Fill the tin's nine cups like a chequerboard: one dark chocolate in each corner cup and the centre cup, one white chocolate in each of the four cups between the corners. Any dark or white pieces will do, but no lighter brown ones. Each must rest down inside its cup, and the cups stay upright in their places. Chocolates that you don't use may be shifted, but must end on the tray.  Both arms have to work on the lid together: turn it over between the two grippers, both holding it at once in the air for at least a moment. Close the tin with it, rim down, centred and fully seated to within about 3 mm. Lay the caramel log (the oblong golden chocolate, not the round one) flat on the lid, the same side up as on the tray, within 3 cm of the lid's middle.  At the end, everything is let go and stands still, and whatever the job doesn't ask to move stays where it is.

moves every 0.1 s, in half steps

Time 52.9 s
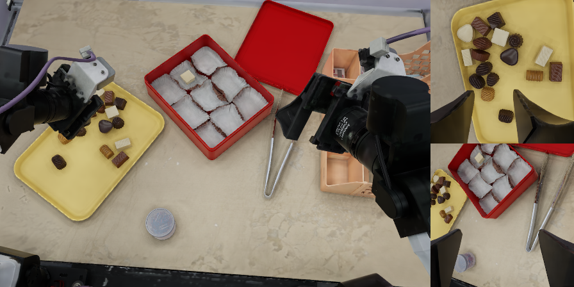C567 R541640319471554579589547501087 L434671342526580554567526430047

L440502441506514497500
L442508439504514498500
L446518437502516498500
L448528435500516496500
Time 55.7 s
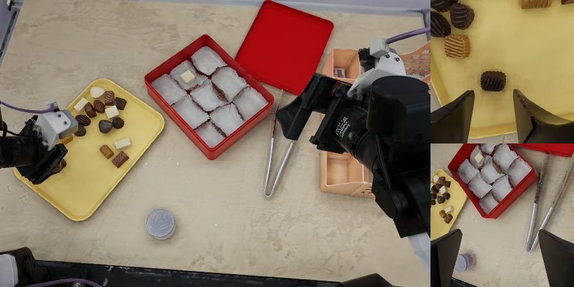C567 R541640319471554579589547501087 L414694325534585539563510423047

L500496504
L498498502
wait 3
L498508502494500501500
L500516504490500499500
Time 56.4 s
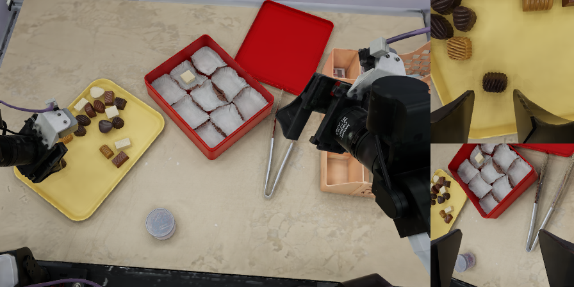C567 R541640319471554579589547501087 L414694326534585540563511423047

L500522504488502499500
L502526500486502499500
L502518498490502499500
L502516500490500499500
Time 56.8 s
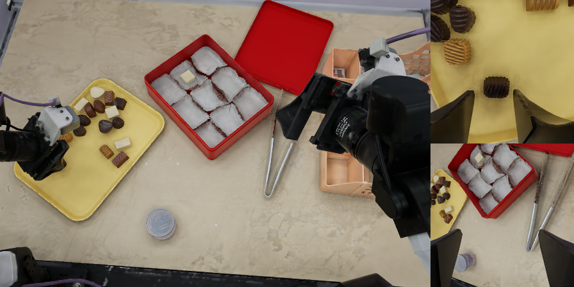C567 R541640319471554579589547501087 L414696327535587535563506422047

L502518498490500499500
L503522494488500499500
L503518492490500499500
L503510494494500499500
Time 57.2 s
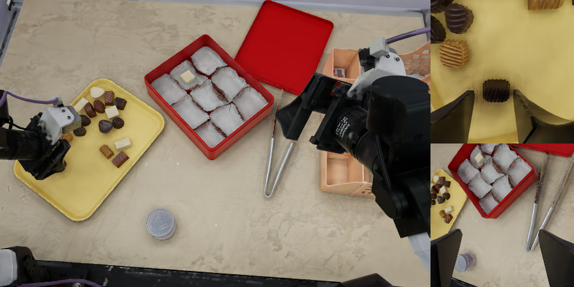C567 R541640319471554579589547501087 L414699327536588531563502422047

L502504496
L502504496
L504504496
L503504494
L504504496
L502504496
L502504496
L502502496
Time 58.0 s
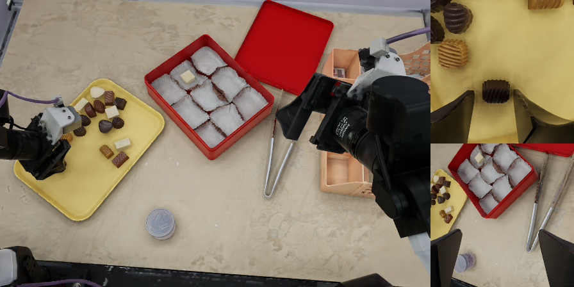C567 R541640319471554579589547501087 L414699326536588531563502422047

hold
hold
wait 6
L502500498498500500460
L502500498500500500460
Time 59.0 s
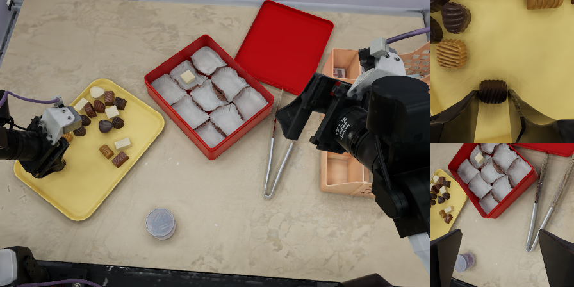C567 R541640319471554579589547501087 L414699326536588530563501422033

L500500500500500500473
L498500500500500502477
L498498500500500502477
L500498500500500502477
L498476500512500503490
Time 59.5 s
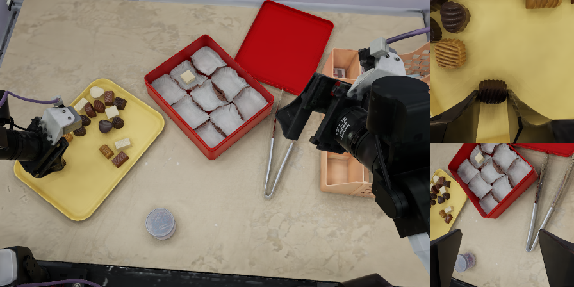C567 R541640319471554579589547501087 L414699326536588530563501422031

L498452500525500506490
L500414502529500505490
L506392495524500504490
L529398505510500501490
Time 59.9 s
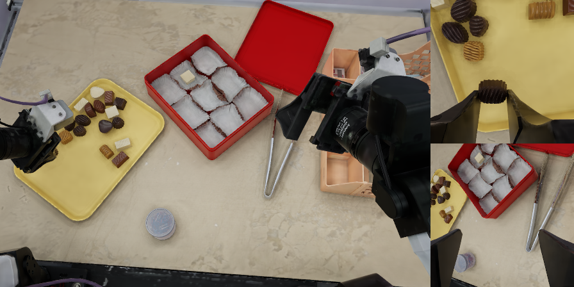C567 R541640319471554579589547501087 L414685328534583544563515423031

L553400527
L572434541500498498490
L570470544496494498490
L562500542494488501490
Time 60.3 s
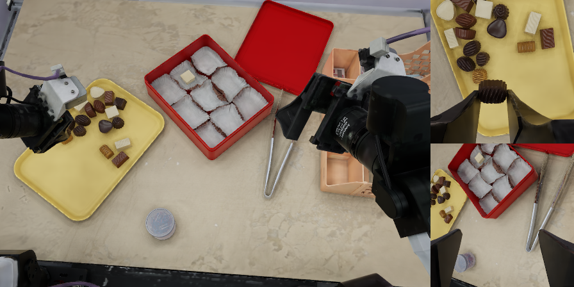C567 R541640319471554579589547501087 L426674333539581543559514420031

L536504539498486502490
L537494557506486501490
L544488566512488501490
L562488581514490501490
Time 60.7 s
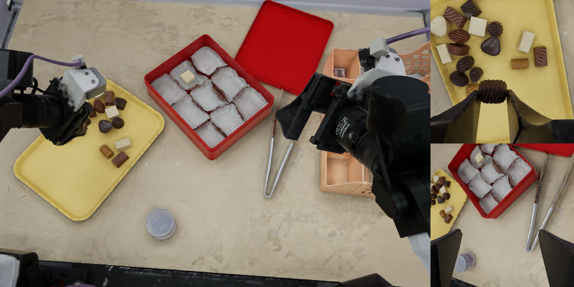C567 R541640319471554579589547501087 L434675338538583541560512421031

L546490566514492501490
L545490568514490501490
L547486572514488501490
L566484582516490500490
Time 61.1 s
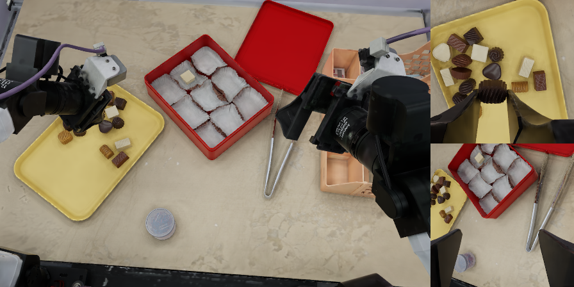C567 R541640319471554579589547501087 L443675345538582543561512421031

L552488565514492501490
L548488566514490501490
L549488568516490498490
L566486580516490498490
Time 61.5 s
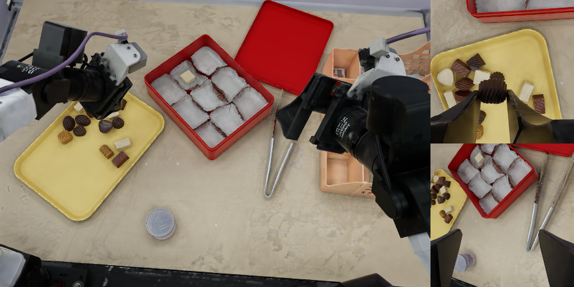C567 R541640319471554579589547501087 L451675352539581544561514422031

L552490565516492498490
L554488565514492499490
L555486569516490498490
L570482580516492498490
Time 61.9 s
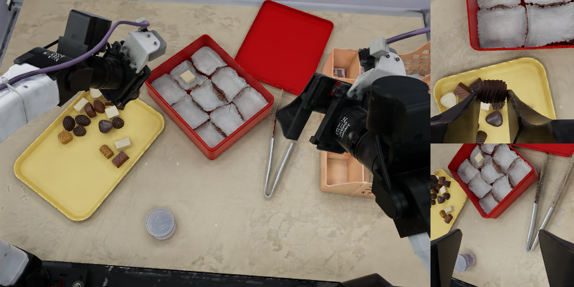C567 R541640319471554579589547501087 L460675359539580546561515422031

L554488563514492499490
L554492561514492499490
L554490563514490499490
L570486578516492497490
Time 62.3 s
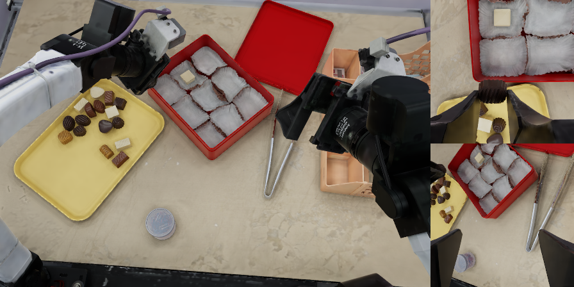C567 R541640319471554579589547501087 L469675366540578548561516423031

L556490561514492499490
L554492557514492499490
L556490561514492499490
L571486574514492497490
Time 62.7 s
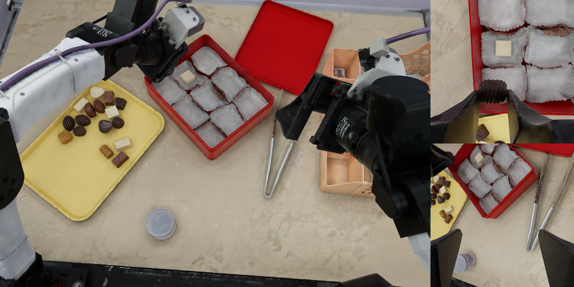C567 R541640319471554579589547501087 L479674374541576551562518423031

L554492557512492499490
L551500549508492499490
L551502547506492501490
L566494562510492499490
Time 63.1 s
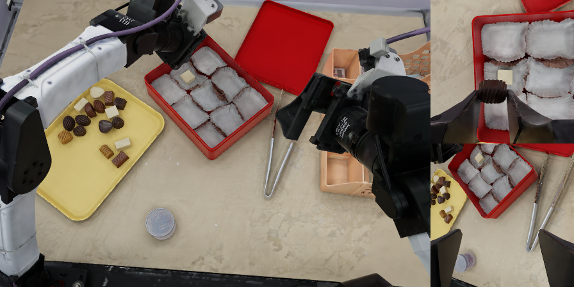C567 R541640319471554579589547501087 L488673382542574553562519424031

L553498547508492499490
L544510536504492502490
L533514531502492504490
L536510539506492503490
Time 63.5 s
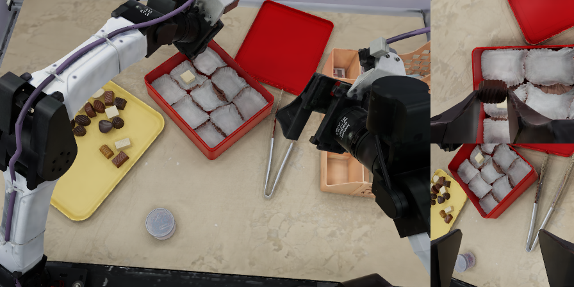C567 R541640319471554579589547501087 L496674388543572554562519424031

L531514535504492504490
L527516526504494504490
L518510518504494504490
L509512513502492504490
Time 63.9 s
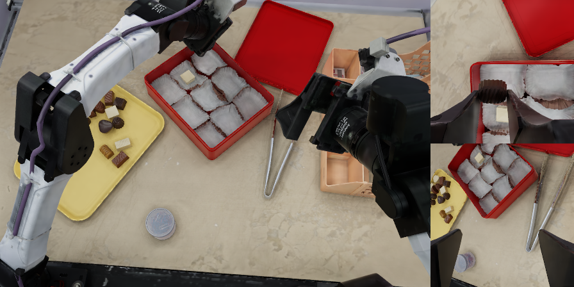C567 R541640319471554579589547501087 L499676390543573554562519424031

L507512513502492504490
L507514513504492504490
L507520513502494504490
L507522511502494504490
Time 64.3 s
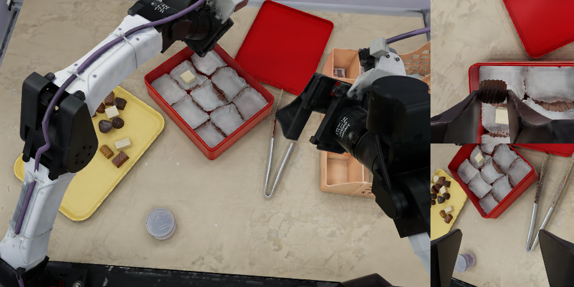C567 R541640319471554579589547501087 L500678391542574553562519424031

L509520511502494504490
L507514511504494504490
L507506511506494501490
L507500509506494501490
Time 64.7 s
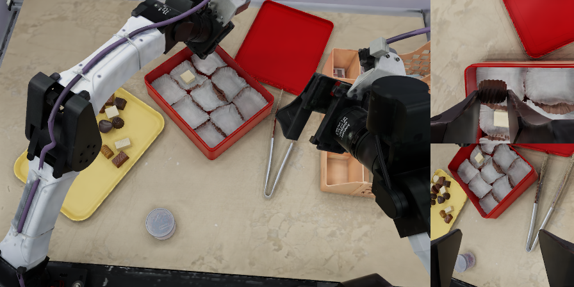C567 R541640319471554579589547501087 L500681391541575552562518424031

L505496512508494501490
L507496511508494501490
L505496512508494501490
L507496511506496499490
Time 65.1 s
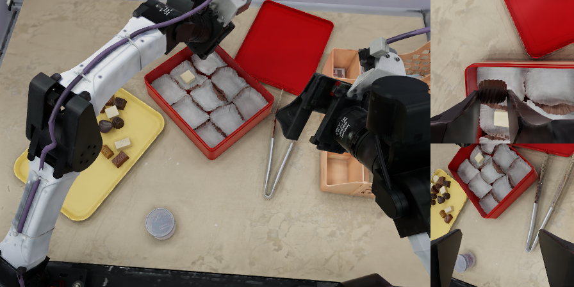C567 R541640319471554579589547501087 L500681391540575553563520425031

L505496512506496499490
L503498512
L501498508
L502498504
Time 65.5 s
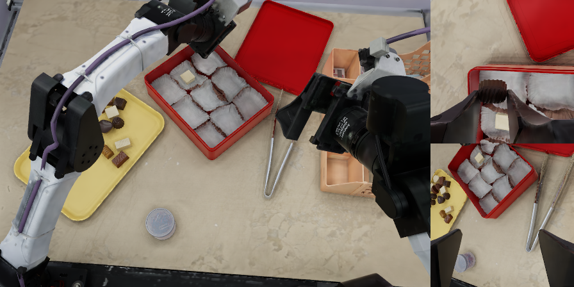C567 R541640319471554579589547501087 L500680392538574555564522426031

hold
hold
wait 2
L500530496494502503490
L498554496490502505490
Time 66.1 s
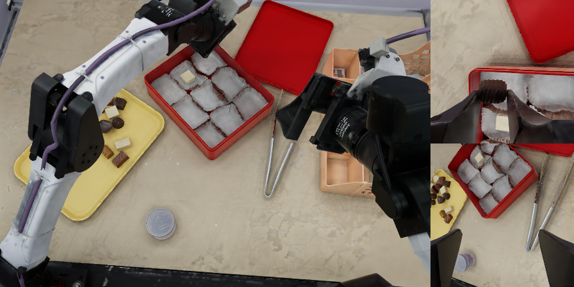C567 R541640319471554579589547501087 L501681393538574555564522427031

L497560494490502505490
L497562492488502505490
L497548492490502505490
L497540492492502505490
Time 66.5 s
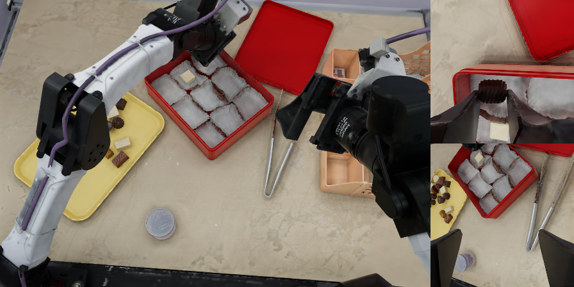C567 R541640319471554579589547501087 L500690392536578552564520426031

L497536494492502503490
L497530494494502503490
L498518496
L498514496
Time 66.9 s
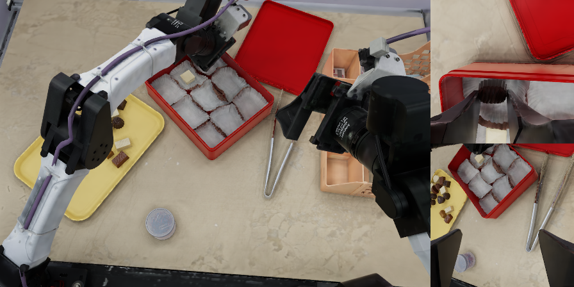C567 R541640319471554579589547501087 L500695392535579550563520425031

L498516496496502500490
L497522494
L495528490492502503490
L495528490492502503490
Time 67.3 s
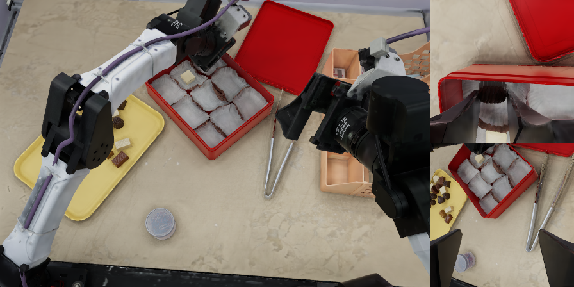C567 R541640319471554579589547501087 L500696392535579550563520425031

L495524490492502503490
L495516492494502503490
L495506492
L495502494
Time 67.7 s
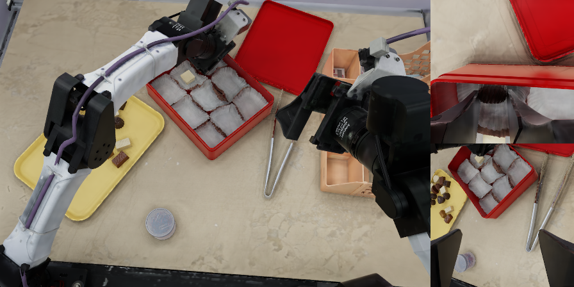C567 R541640319471554579589547501087 L500698391534580549563519425031

L495502494
L495500494
L495502494
L497500494
L498500496
hold
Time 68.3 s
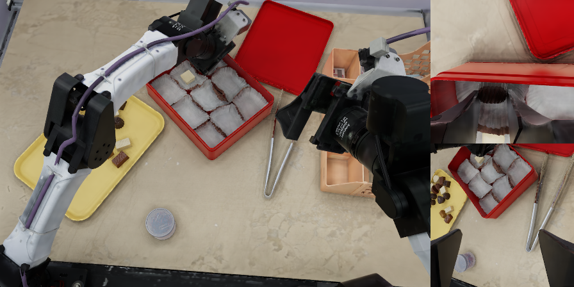C567 R541640319471554579589547501087 L500698391534581548563518424031

hold
hold
hold
hold
hold
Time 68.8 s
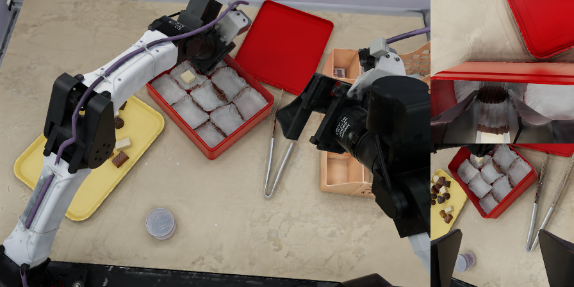C567 R541640319471554579589547501087 L500698390534581547563518424031

L500502500500500500514
L500500500500500500506
L500500500500500500505
hold
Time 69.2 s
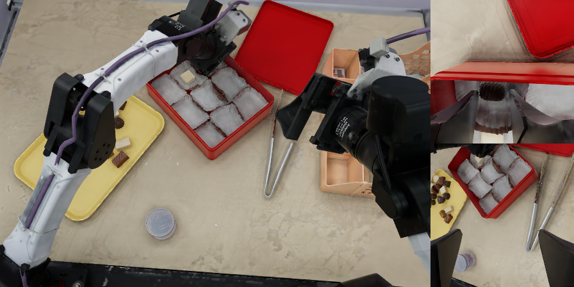C567 R541640319471554579589547501087 L500698390534581547563518424037

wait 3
L500466502506500495500
L502434504511500493500
L505392506517500488500
L505350508523500484500
L505356510523500484500
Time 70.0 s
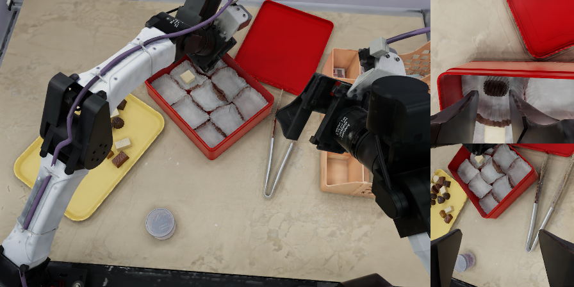C567 R541640319471554579589547501087 L500691391536579550563519425037

L485348495523498484500
L466358479517496486500
L442398459507496493514
L432416456504494496514
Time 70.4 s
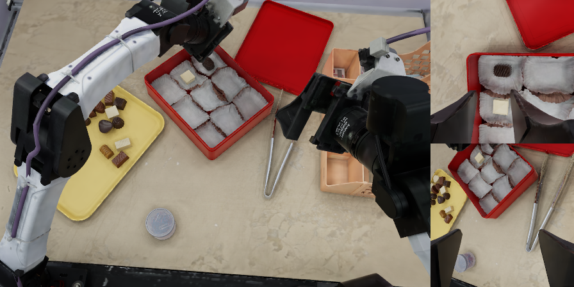C567 R541640319471554579589547501087 L498677388539575554564520426040

L424442457502492498511
L418464458498492498500
L417476454496492500500
L421478451494494501500
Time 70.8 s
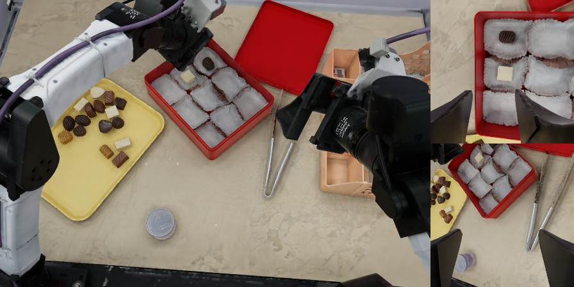C567 R541640319471554579589547501087 L486673380536578552566518427051

L421474451496494500500
L419474447496494500500
L418480443494494503500
L416484442492494503500
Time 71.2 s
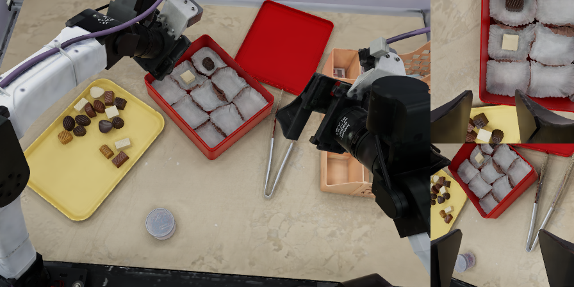C567 R541640319471554579589547501087 L473672372532581550568516429051

L416488440490496503500
L414494436488496505500
L413496432488496505500
L413498430487496507500
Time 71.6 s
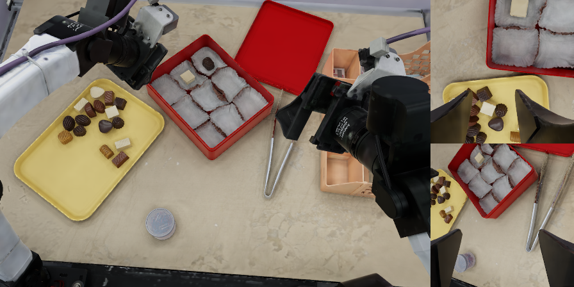C567 R541640319471554579589547501087 L461671365529584546570514430051

L415500430487496507500
L415506430487496507500
L413514426485496507500
L415518426485496507500
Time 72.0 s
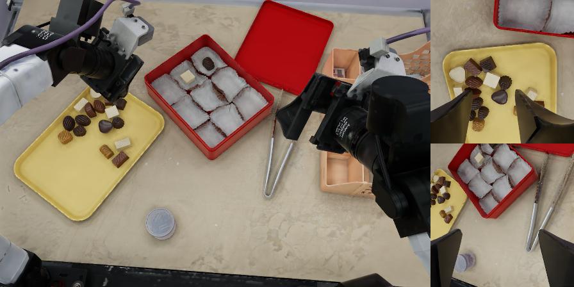C567 R541640319471554579589547501087 L449672357525587542572512432051

L425536433484498505500
L438556440484498505500
L451566446484500505500
L471568465488500503500
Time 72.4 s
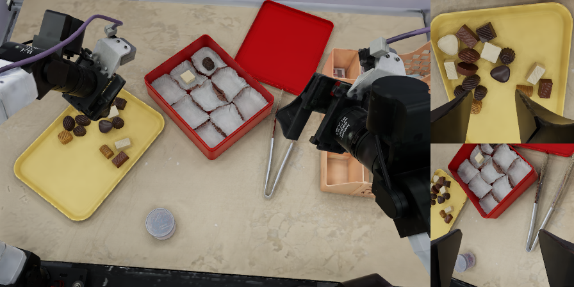C567 R541640319471554579589547501087 L440679349521591535573509433051

L484558481494502501500
L495552494496502500500
L495552494
L495552492492500501500
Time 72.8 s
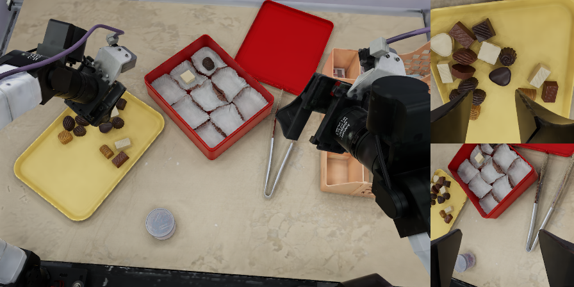C567 R541640319471554579589547501087 L439685349521592534573508432051

L495548488492500501500
L495542488490500501500
L493540487490500503500
L493538485490500503500
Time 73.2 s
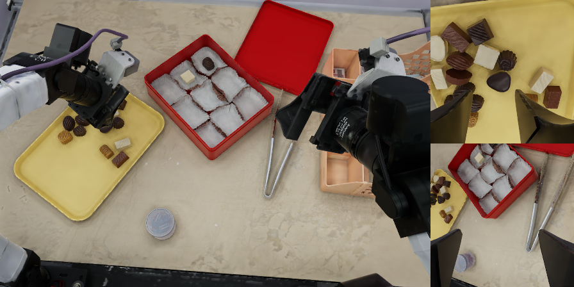C567 R541640319471554579589547501087 L439689349520593531573507432051

L493536487490500503500
L493532487492500503500
L493526489492500501500
L493518489
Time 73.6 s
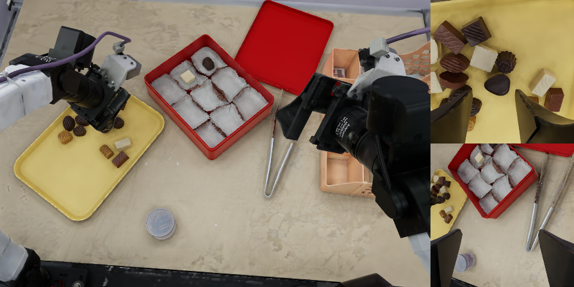C567 R541640319471554579589547501087 L439692349520594528573505431051

L493514491
L493510491
L493510491
L495510490
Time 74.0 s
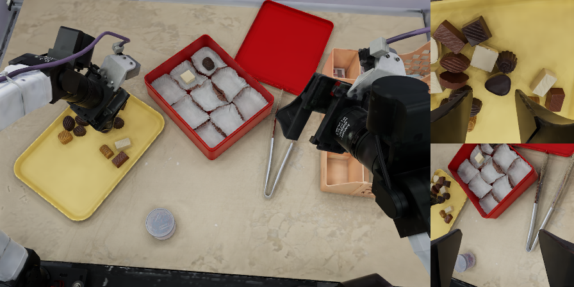C567 R541640319471554579589547501087 L439692349520594528573505431051

L497510490
L497510490
L497508490
L500504496
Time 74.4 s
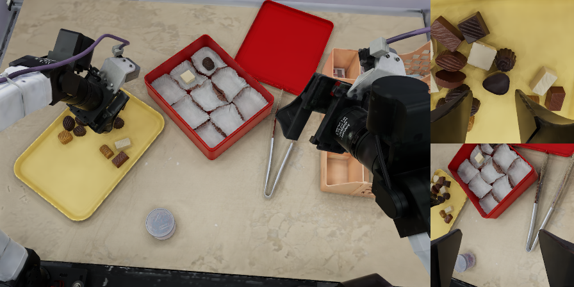C567 R541640319471554579589547501087 L438693347520594526573504431051

hold
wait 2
L502510500498500502500
L502518500496500502500
L504522500494500503500
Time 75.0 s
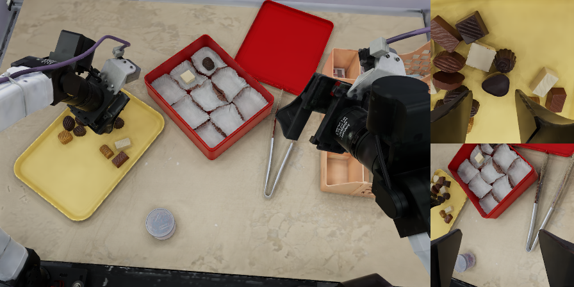C567 R541640319471554579589547501087 L438695347519595525573503431051

L504522500494500503500
L506512501
L506510503498500502500
L507508505498500502500
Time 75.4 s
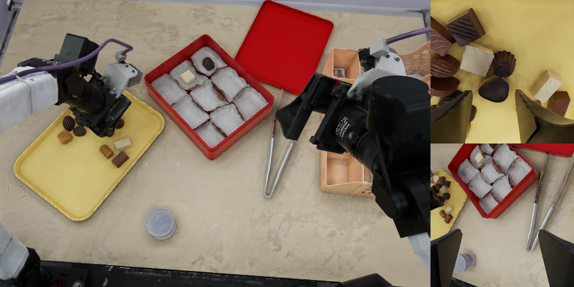C567 R541640319471554579589547501087 L438698347518596522573502431051

L505512506496500502500
L505506506
L505498510
L507490511
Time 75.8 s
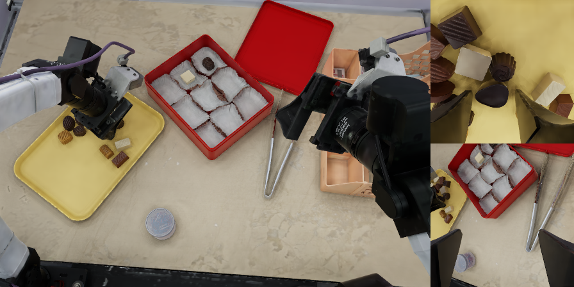C567 R541640319471554579589547501087 L438701346518596519572500431051

L507490511
L507490511
L505490512
L505490512
L503490510
L501494506
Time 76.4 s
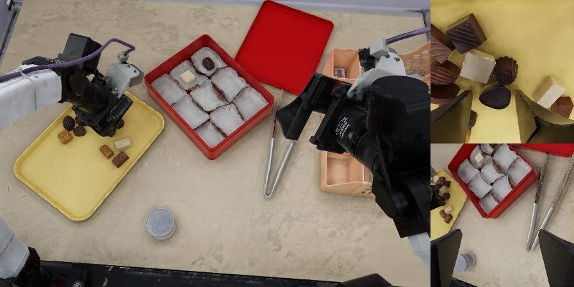C567 R541640319471554579589547501087 L439700348518596521573501431051

hold
L498500496
L498500496
L498500496
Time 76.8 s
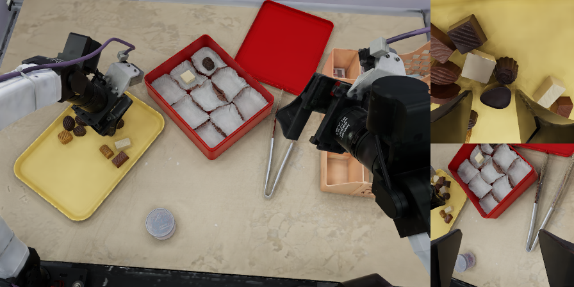C567 R541640319471554579589547501087 L438700348518596521573501431051

hold
hold
L500500500500500500460
L500500500500500500460
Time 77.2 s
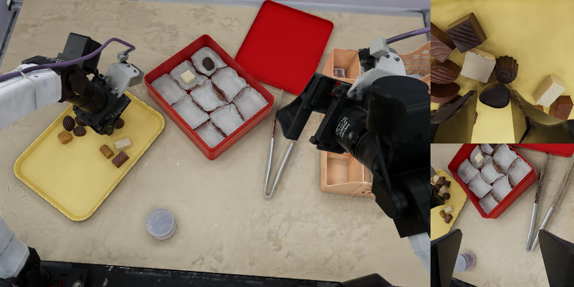C567 R541640319471554579589547501087 L438700347518596520573501431037

L500500500500500500467
L500500500500500500475
L500500500500500500475
L500500500500500500475
L500464500510500497490
L500430500520500494490
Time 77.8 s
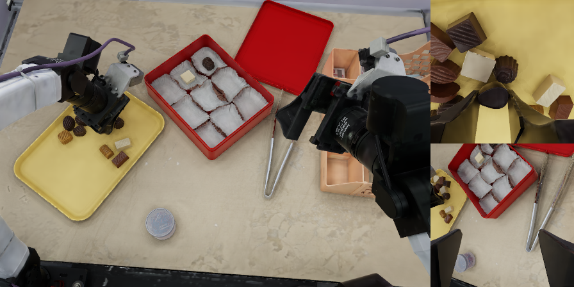C567 R541640319471554579589547501087 L438699347518596521573501431033

L510388503520500494490
L518356504518502494490
L551368511510504495490
L580392519506504495490
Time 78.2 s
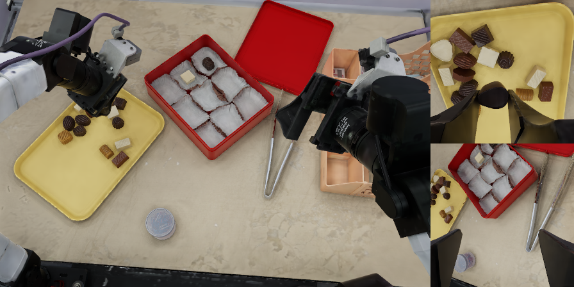C567 R541640319471554579589547501087 L443679352522593531572507430033

L592438513500504496490
L591480507496504498490
L581510510492500501490
L578514515494500501490
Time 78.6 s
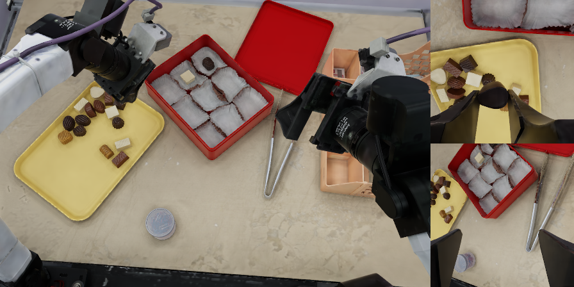C567 R541640319471554579589547501086 L458674354524592530568506427033

L583504524500500498490
L585496530504500496490
L587494530506500495490
L587496530504500496490
